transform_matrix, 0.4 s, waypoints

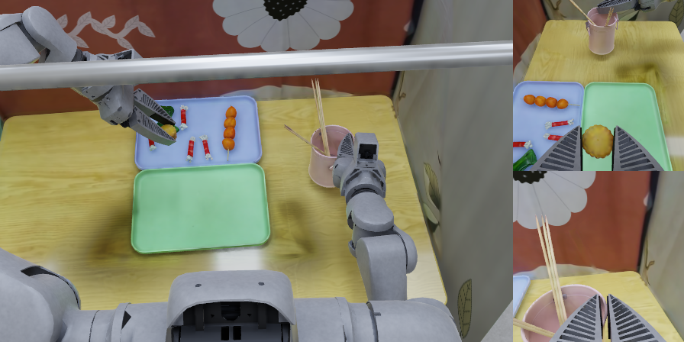R 559 -255 147, 91 -8 -41, -9 -100 0, 8. L 545 138 211, 4 -57 -82, -100 -6 0, 38. Camera -236 -16 1149, 58 -2 -81, -4 -100 0
right matrix: 0.406 -0.093 0.909 0.559 -0.041 -0.996 -0.083 -0.255 0.913 -0.004 -0.408 0.147; gripper: 0.008
left matrix: 0.049 -0.998 0.037 0.545 -0.817 -0.062 -0.574 0.138 0.575 -0.002 -0.818 0.211; gripper: 0.038

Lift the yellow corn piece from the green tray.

right matrix: 0.407 0.005 0.913 0.555 0.000 -1.000 0.005 -0.211 0.913 -0.002 -0.407 0.145; gripper: 0.000
left matrix: 0.094 -0.993 0.068 0.559 -0.812 -0.116 -0.572 0.176 0.576 -0.001 -0.818 0.257; gripper: 0.026
